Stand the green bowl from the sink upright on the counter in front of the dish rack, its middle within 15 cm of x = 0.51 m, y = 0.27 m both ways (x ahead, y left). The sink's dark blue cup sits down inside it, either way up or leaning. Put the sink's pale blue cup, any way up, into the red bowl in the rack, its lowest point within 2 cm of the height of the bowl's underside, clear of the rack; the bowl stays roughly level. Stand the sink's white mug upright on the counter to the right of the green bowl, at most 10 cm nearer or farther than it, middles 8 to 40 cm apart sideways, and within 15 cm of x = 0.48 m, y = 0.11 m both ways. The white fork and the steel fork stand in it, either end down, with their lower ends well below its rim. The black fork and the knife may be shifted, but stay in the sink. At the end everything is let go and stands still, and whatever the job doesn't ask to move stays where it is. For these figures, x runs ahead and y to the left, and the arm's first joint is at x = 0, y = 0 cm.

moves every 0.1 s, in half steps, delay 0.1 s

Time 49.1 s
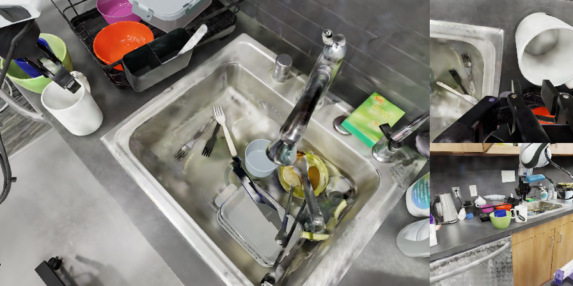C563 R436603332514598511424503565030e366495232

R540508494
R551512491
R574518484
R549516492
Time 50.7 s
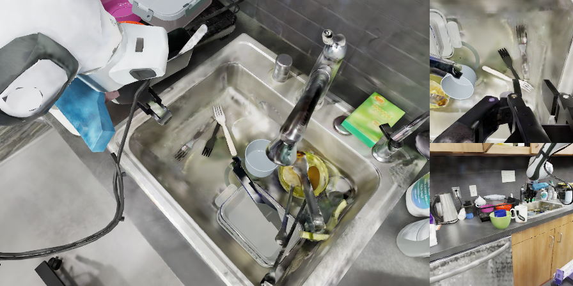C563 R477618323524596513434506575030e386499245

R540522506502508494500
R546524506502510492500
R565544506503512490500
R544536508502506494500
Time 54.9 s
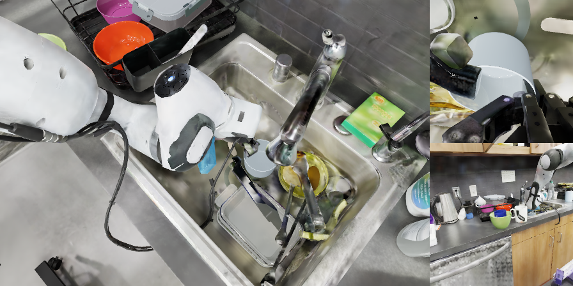C563 R528662329550586507467511594006e419541279

hold
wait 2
R499468502
R499436502
R499416497
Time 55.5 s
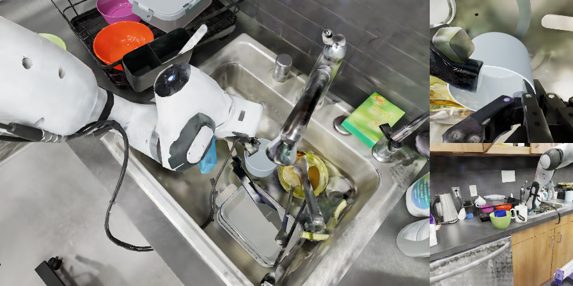C563 R529659330551586508467511594006e419539279

R494424494
R495466496
R497494497
R499504497
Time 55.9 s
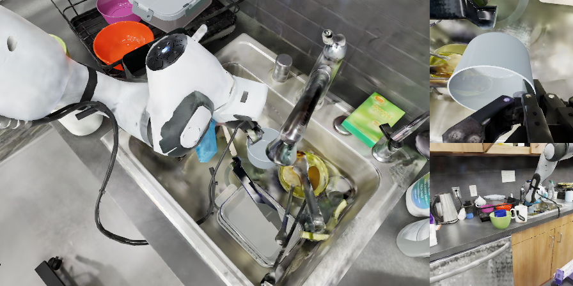C563 R529647329550586507467511594006e416531275

hold
hold
hold
hold
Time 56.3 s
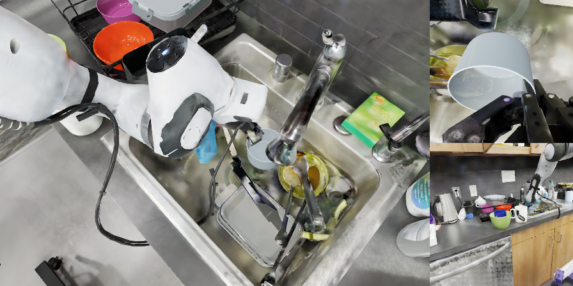C563 R529647329550586508467511594006e416531275

hold
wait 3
R489472507500490500494
R477444512500478500494
R457416516502470501494
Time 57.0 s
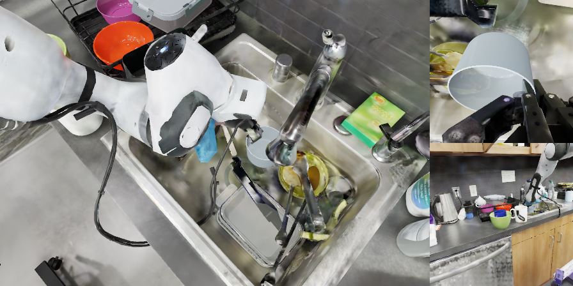C563 R527644331550586510462512592006e415529273

R445414516499468502494
R433422525499468502494
R431426526499470502494
R430426522502470501494
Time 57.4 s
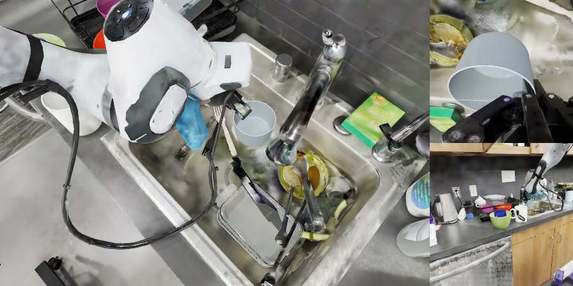C563 R516626336546586521442512581006e409516262

R429426519502470501494
R426426521501470503494
R425428524499472502494
R426428527499472502494
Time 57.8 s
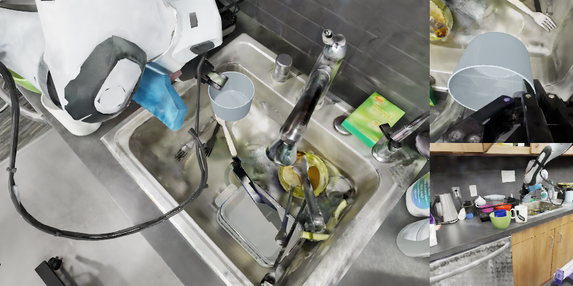C563 R501610341541586531426512566006e400506252

R427430525501472503494
R426434529501470503494
R424434528501470503494
R429450532501474503494
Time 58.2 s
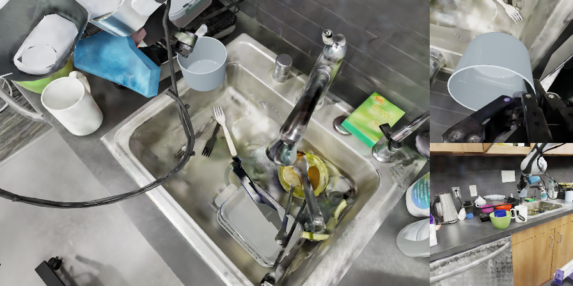C563 R486595347533586539413512548006e389500246

R440464529502478501494
R449474528502480501494
R444480532501480503494
R440478536501480503494
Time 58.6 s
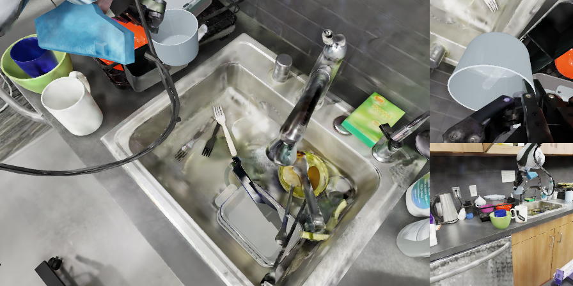C563 R473587353526586544406512533006e381498244

R440482537502480501494
R442492538502486501494
R442498538501492503494
R442502538500494500494
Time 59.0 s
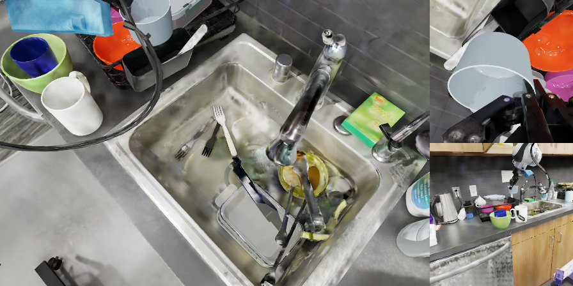C563 R460584361520586547403511521006e377497244

R444510537
R446520537
R448524538
R454534538
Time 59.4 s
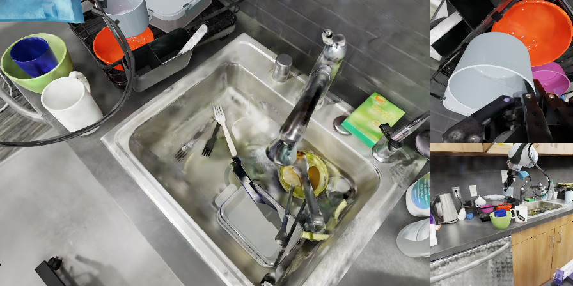C563 R447587369519586547402512518006e376497246

R460544533
R466548529
R481556519
R495560509
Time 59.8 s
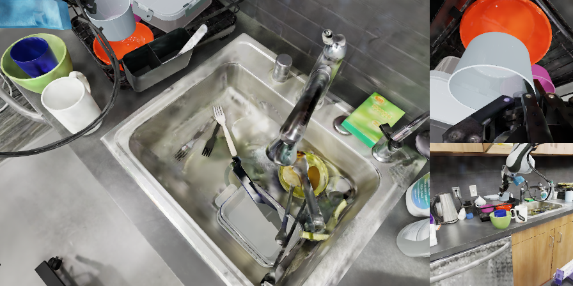C563 R439595375519586547402512518006e379498249

R503554505
R503544505
R501534503
R501534503
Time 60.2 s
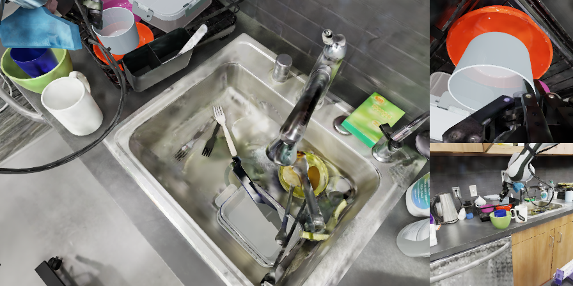C563 R438606375519586547402512518006e385500252

R503530503
R503522503
R503512503
R501512503
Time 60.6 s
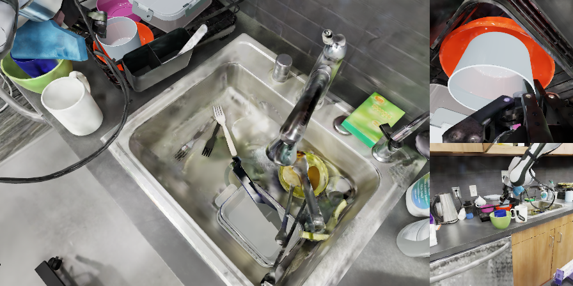C563 R438611375519586547402512518006e387502254

R503514503
R503518503
R503516503
R501516503
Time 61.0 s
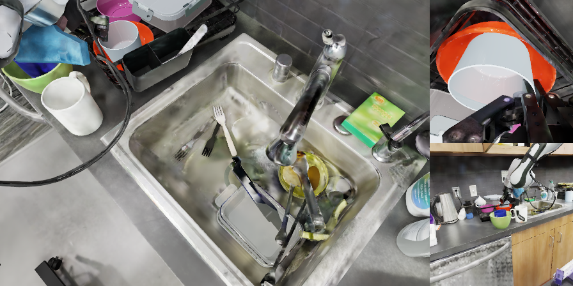C563 R438613375519586547402512518006e388502255

R501510503
R501506503
R502504501
R501502503
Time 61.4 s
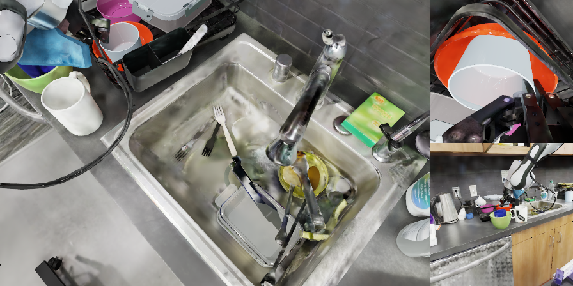C563 R438615375519586547402512518006e389503256

hold
hold
hold
hold
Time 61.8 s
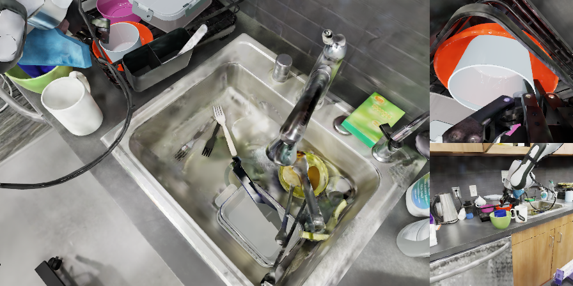C563 R438615375519586547402512519006e389503256

hold
hold
hold
R500500500500500500514
R500500500500500500514
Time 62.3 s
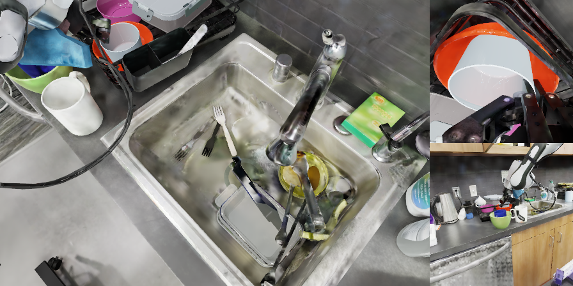C563 R438615375519586547402511519006e389503256

R500500500500500500513
R499504497
R497504497
R497504497
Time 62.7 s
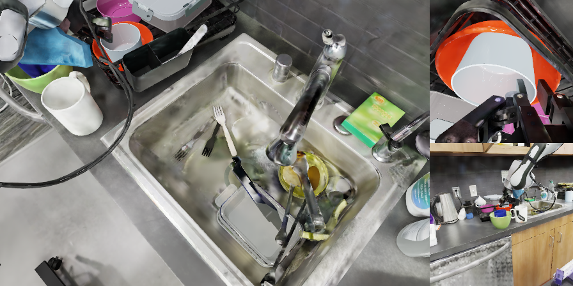C563 R439614376519586548402512519020e388503256

R497504497
R497504497
R497504497
R497504497
R497504497
R493478483
R488450467
R504426449493488502500
R519426441484478503500
R541444450485476508500
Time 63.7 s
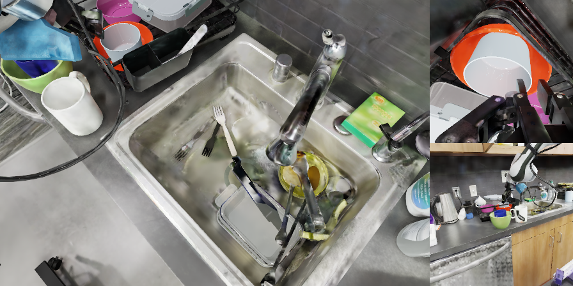C563 R439605368517588545402512513020e382499250

R549458457487480506500
R547470458488482505500
R529478474493488502500
R531478476493488502500
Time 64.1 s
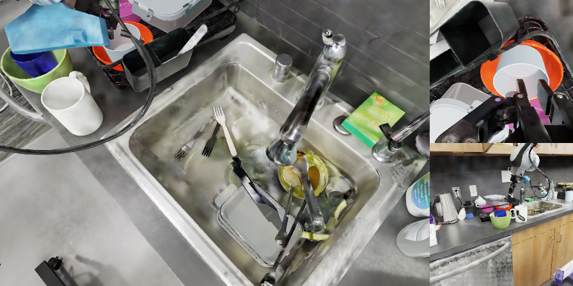C563 R448597359508592538400509499020e379498246

R539484468491484503500
R561478454486482504500
R541482475492488504500
R533496481493488502505
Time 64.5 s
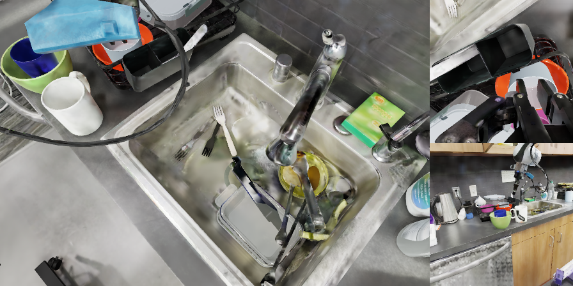C563 R457594352502595532401506488020e382498245

R541502471491484501505
R565500455486482504500
R546496475492488504500
R535508484495492503500
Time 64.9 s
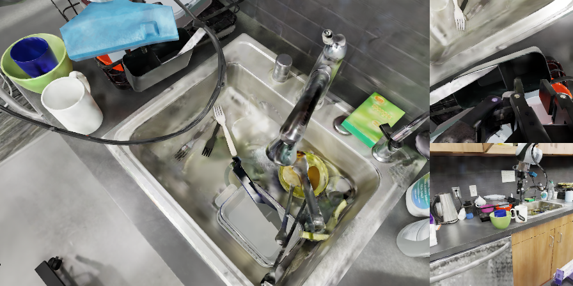C563 R467595346497597525403503477025e389500246

R538520479494490500500
R560528464491488501500
R542516482497492501500
R530522491
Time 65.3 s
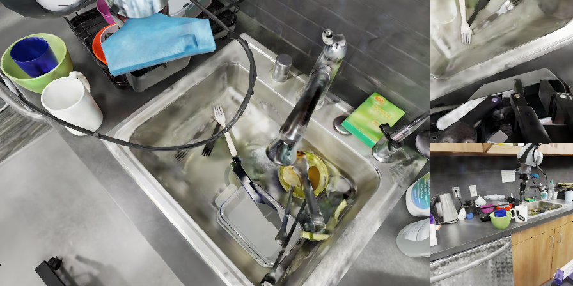C563 R476600340494598520404501471025e397503247

R528534490
R545554483
R535536490
R523532501
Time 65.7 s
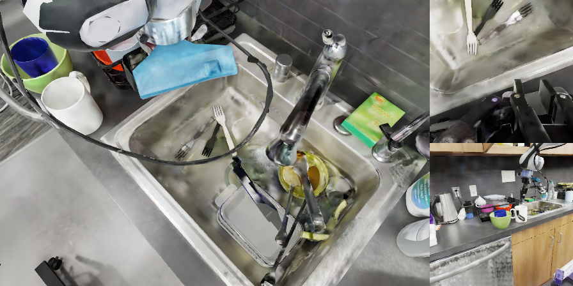C563 R482608337494598520405501470025e403506248

R520540504
R531566501
R527544502
R521532507500500500505
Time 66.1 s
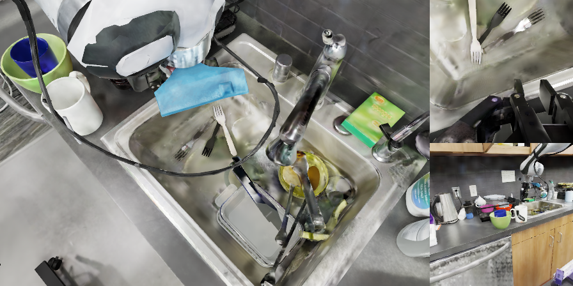C563 R487619337494598520405500470025e410511250

R521538507500500500505
R529566507
R525546506
R523532505
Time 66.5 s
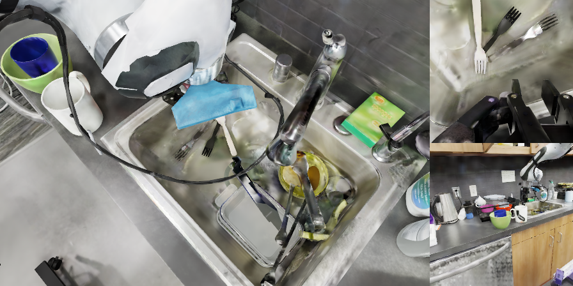C563 R491630338494598520405500470030e416516252

R526534504
R535562501
R529544503
R529532503
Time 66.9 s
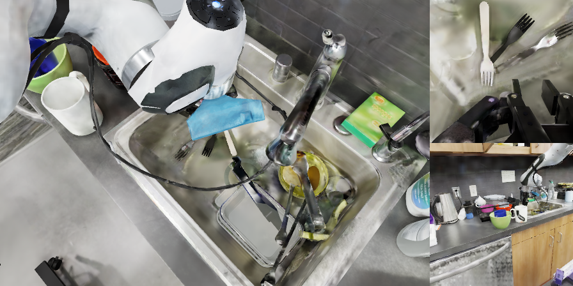C563 R496640338494598520405500470030e422523254

R531532501
R542560499
R531544501
R529532503
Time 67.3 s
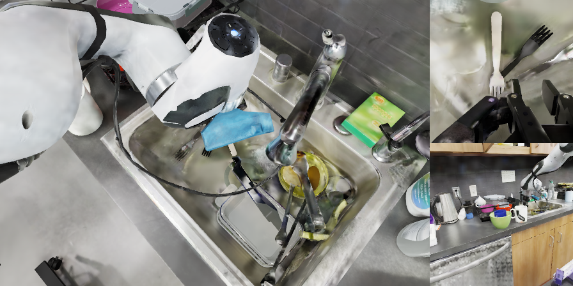C563 R502650338494598520405500470030e428530256

R527526502
R532544500
R529542501
R518516504
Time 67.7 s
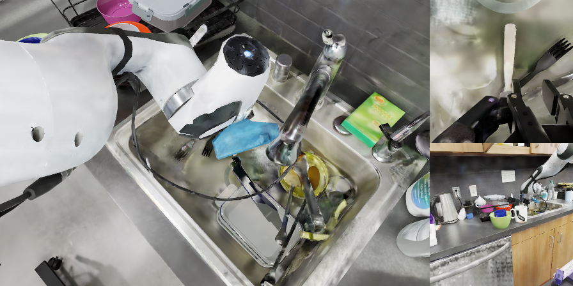C563 R507658338494598520405500470030e432538258

R511506504
R510510501
R512516502
R512514502
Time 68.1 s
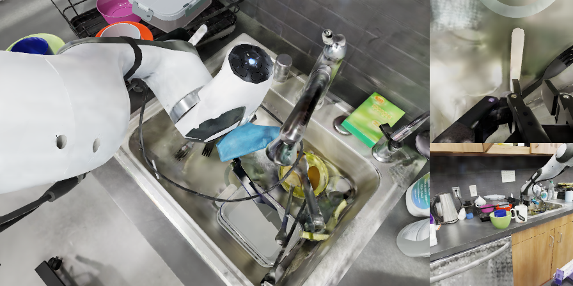C563 R509662338494598520405500470030e433541259

R510508503
R510508503
R510508503
R510508503
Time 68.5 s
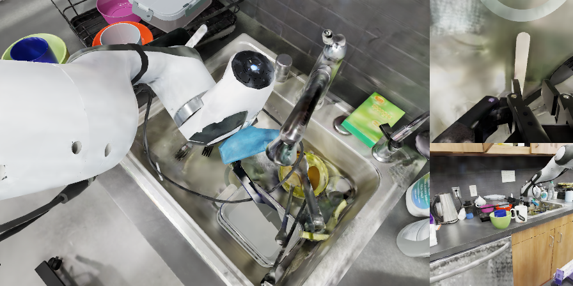C563 R510665338494598520405500470030e434544259

R508502502
R506496502
R504494501
R504494501
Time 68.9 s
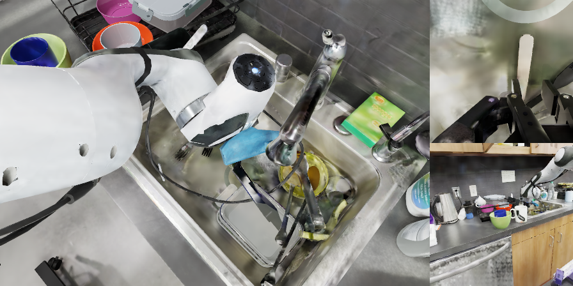C563 R510666338494598520405500470030e435545260

R504494501
R504494499
R503496499
hold
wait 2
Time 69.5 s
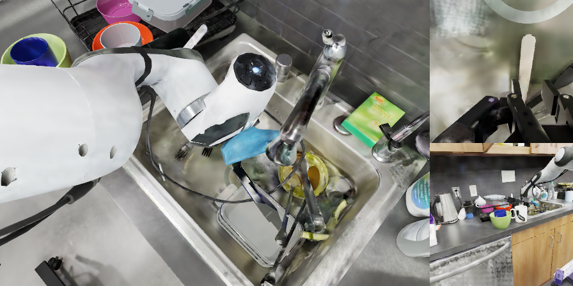C563 R511666338494598520405501470030e435545260

R501504503
R503510503
R507514504500498500500
R506516506
R505514506
R501512504
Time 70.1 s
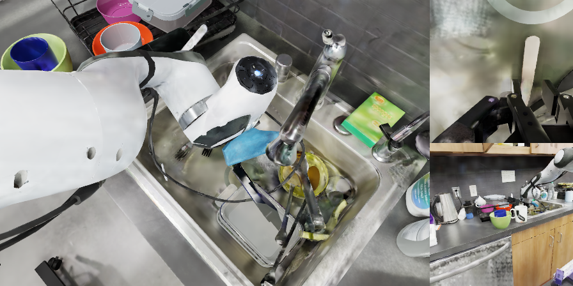C563 R511668339494598520405500469030e436547260

R503510503
R503510503
R504508501
R503508503
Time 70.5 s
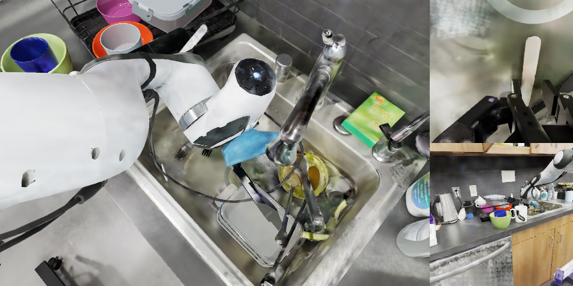C563 R511670339494598520405500469030e436548261

R503508503
R503508503
R504508501
R504508501
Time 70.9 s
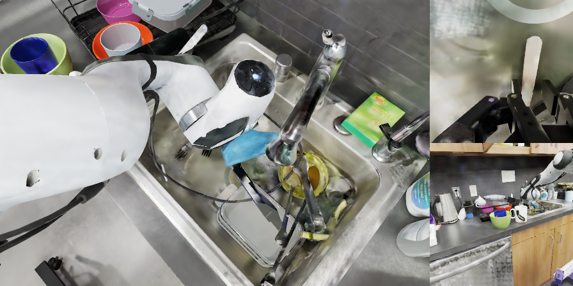C563 R511671340494598520405500469030e436549261

R503508503
R503508503
R503508503
R504508501
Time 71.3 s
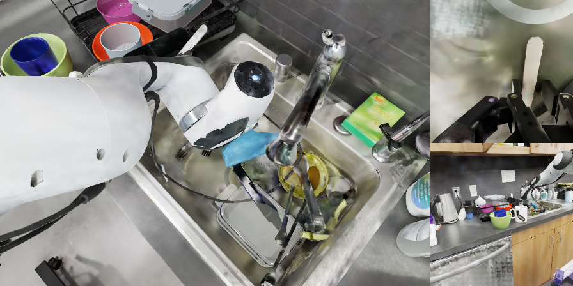C563 R511672340494598520405500469030e436550261

R503508503
R503510503
R503512503
R500500500
hold
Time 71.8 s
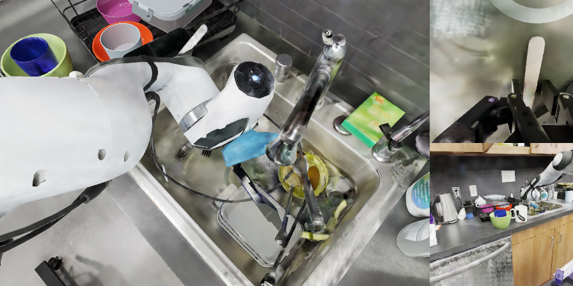C563 R511672340494598520405500469030e436550261

hold
hold
R502502501
hold
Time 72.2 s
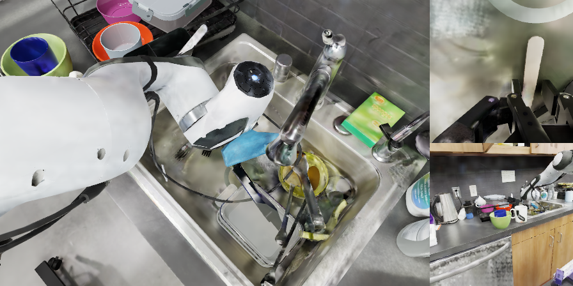C563 R511672340494598520405500469030e436550261

R502502501500500500470
R502502501500500500470
R500502500500500500473
R500504500500500500483
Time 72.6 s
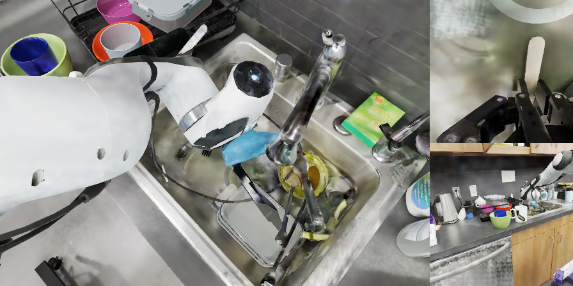C563 R511672340494598520405501469015e436550261

R500504500500500500488
R500502500500500500488
R500502500500500500488
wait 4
R500494500
R500486500
R501452498
R500420494
R496436492
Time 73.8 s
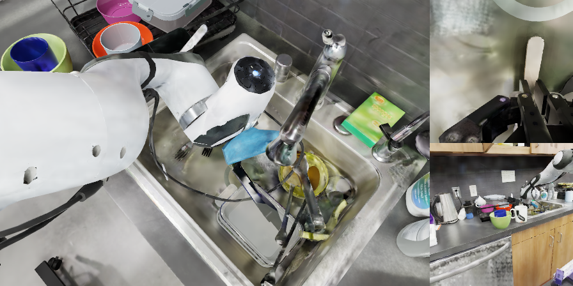C563 R512667340495598520405501469013e436548261

R495478496
R497512501
R501504504
R501490503
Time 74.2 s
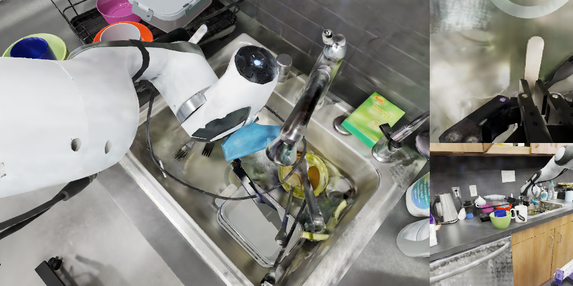C563 R511663339494598520405501469013e434544260

R500490500
hold
hold
hold
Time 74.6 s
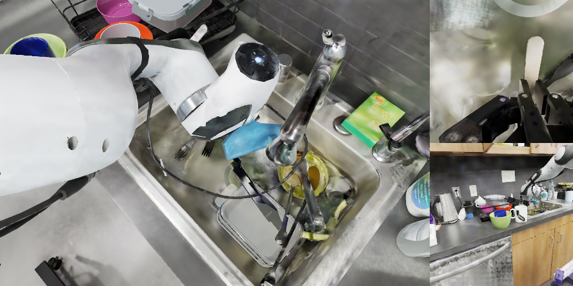C563 R511662339494598520405501469013e433542260

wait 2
R501474492492492491490
R500450481485484482490
R491430470478480476490
R480434464478482476490
R474440456478482476490
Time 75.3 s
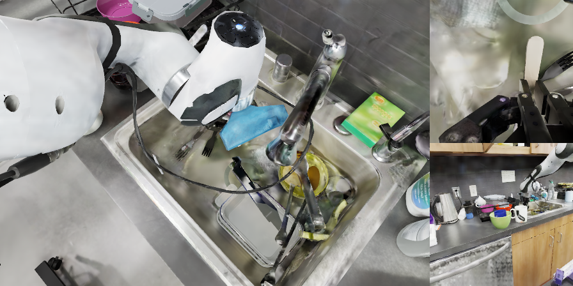C563 R510651336504599510410508457013e427533260

R468438454478482476490
R460430454480482477490
R458426455480480477490
R452424460479480474490
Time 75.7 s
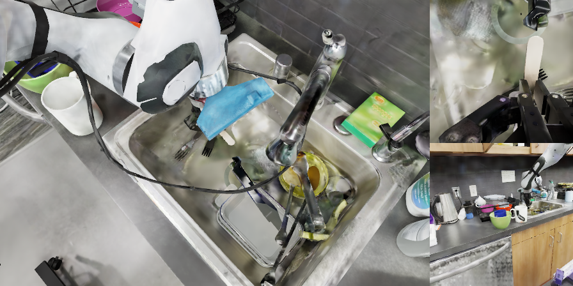C563 R503637327520598497419515443013e414518258

R450424467479482474490
R440424477481482475490
R438424478480482477490
R433424485478480476490
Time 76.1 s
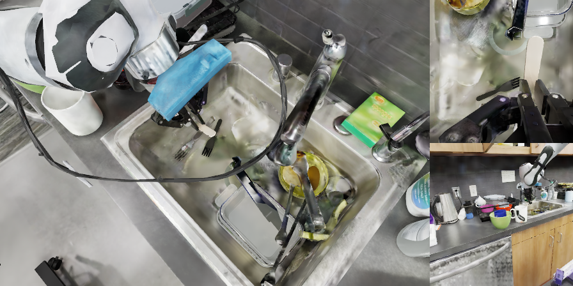C563 R492621321538592487432518429013e398505253

R429424492479480474490
R427424500481482475490
R428426502481482475490
R430426509480482477490
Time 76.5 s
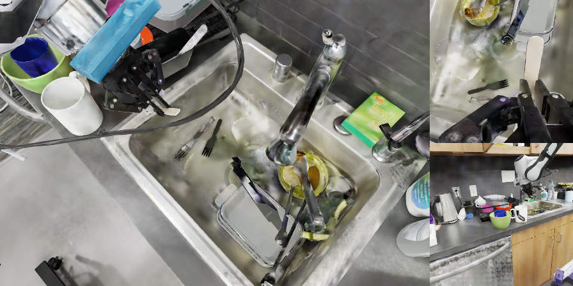C563 R476605320555581481447517417013e382498246

R431426514481482475490
R432426516481482475490
R431430518481480475490
R431438520480480477490
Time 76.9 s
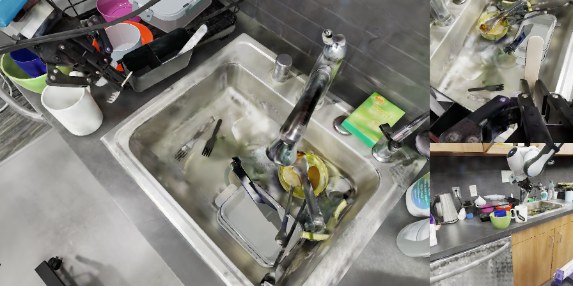C563 R461590324571568480463511408013e370495239

R431444520481480475490
R433460519482484477490
R436476517484484478490
R453486515490488484490
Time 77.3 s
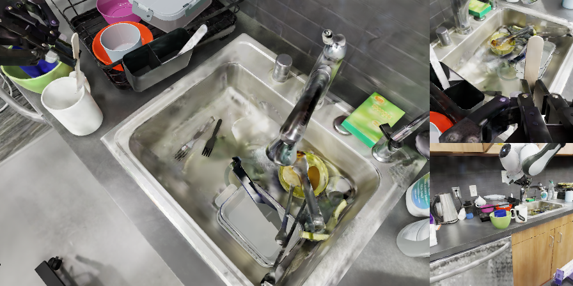C563 R446580328583553482477502403013e363495236

R453500515495494490490
R448508517495496494490
R450512518
R470532514
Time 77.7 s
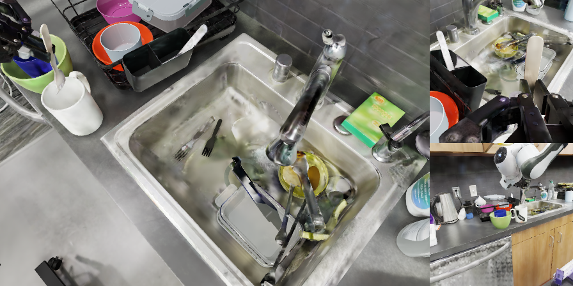C563 R435581331587546484483498401013e361495237

R491552510
R494574513
R494572513
R499540508
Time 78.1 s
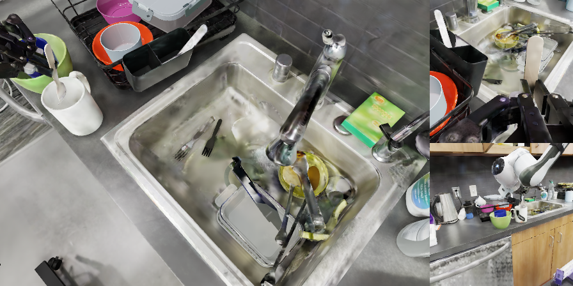C563 R432593332587547484483498402013e365496243

R500534506
R498532508
R498544508
R499532508
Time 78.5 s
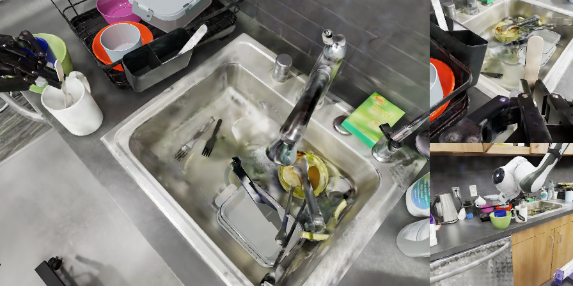C563 R431602332587547484483498402013e368497249

R501518509
R499514508
R499518508
R500514506
